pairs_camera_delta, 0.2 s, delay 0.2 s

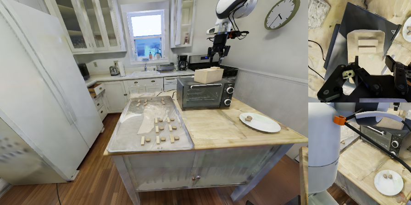R 436 -289 680, 5 89 45, 38 40 -83, 65. Camera 428, -7 -88 -47

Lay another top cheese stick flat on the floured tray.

position x=+6 y=-4 z=+8 rotation rx=+0.6 ry=+1.0 rz=-0.8 grip=+1
